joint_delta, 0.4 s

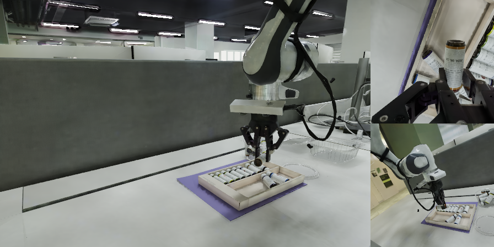R joints 9 24 -13 -127 8 149 61, 540 -48 102, -3 -1 -100, 95 30 -4, 22. Camera 141 505 350, 80 -55 -22, -57 -82 -1

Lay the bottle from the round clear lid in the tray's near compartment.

R548501489470527543641478
